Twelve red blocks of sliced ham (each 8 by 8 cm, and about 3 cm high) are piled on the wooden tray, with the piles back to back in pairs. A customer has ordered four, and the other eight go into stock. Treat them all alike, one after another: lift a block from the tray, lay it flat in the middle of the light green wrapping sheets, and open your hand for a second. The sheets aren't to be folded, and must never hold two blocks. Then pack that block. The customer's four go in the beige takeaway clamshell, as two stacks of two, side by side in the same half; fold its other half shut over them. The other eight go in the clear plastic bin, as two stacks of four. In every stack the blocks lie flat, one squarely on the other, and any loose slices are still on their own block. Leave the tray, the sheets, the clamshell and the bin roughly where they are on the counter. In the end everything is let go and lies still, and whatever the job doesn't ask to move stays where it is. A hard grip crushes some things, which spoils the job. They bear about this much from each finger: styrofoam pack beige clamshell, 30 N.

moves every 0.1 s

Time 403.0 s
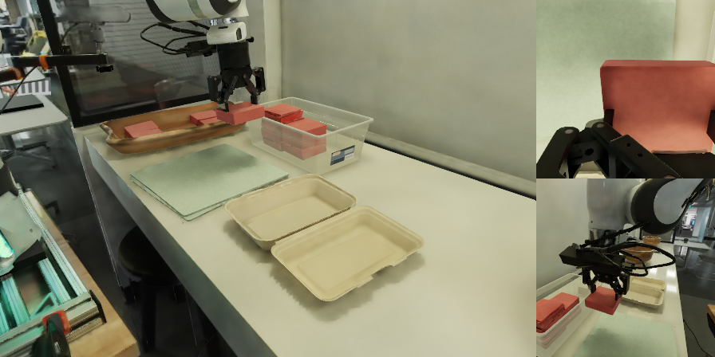C527 R483571468504600498582498558078e431445379

R545504532503497505490
R546504532503497505490
R547504531502497505490
R548504531502498504490
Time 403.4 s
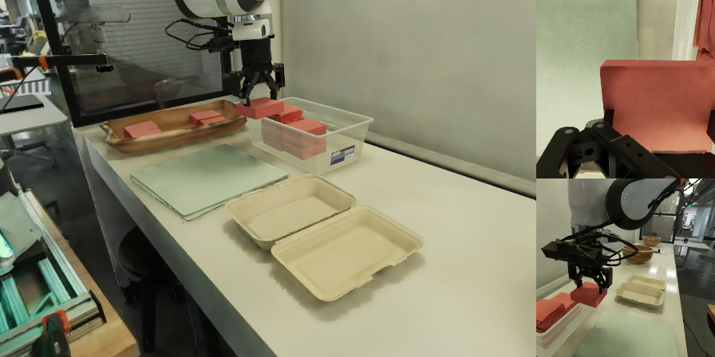C527 R496571475503600498582498558078e439453383

R547505530502498504490
R547505530502498504490
R546506529502497504490
R543506526502497504490
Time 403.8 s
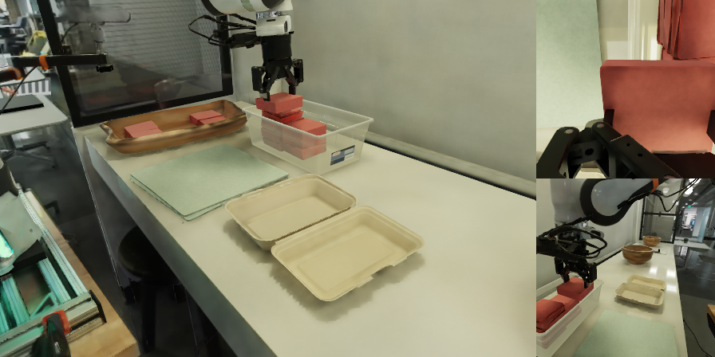C527 R506570481503600498581498558078e445460387

R536507521502498504490
R531508518502498504490
R527508514501498503490
R524508512501498503490
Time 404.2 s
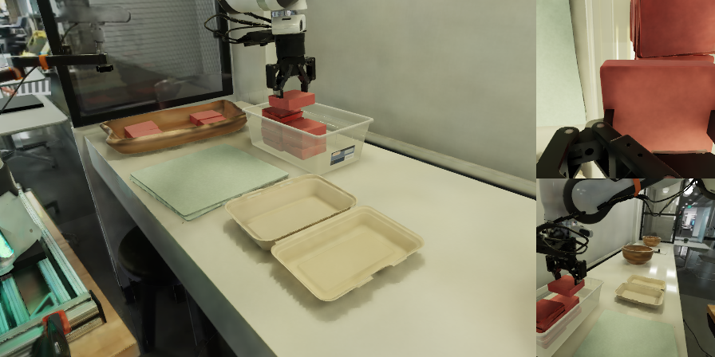C527 R515570487502600499581499558078e449468392

R521508510501498503490
R518508507501498503490
R516508505501498503490
R515509504501498503490
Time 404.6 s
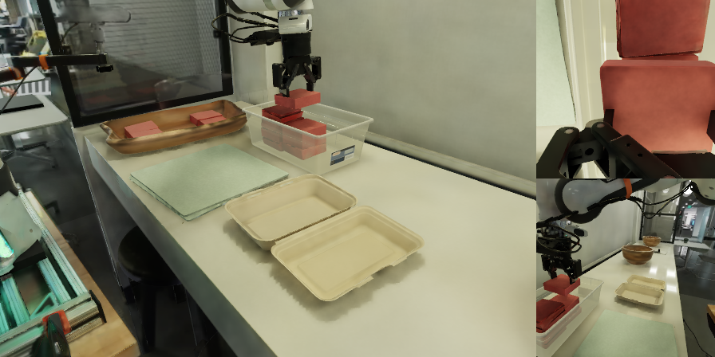C527 R519570489502600499581499558078e450472395

R515509504501498503490
R515510504501498503490
R513509502501498503490
R510509501501498503490
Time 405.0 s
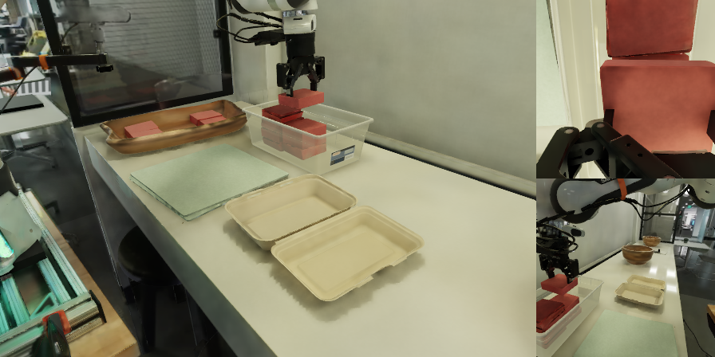C527 R522570491502600499582499558078e451474397

R508509499501498503490
R506508498501498503490
R506508497501498502490
R505507497500498502490
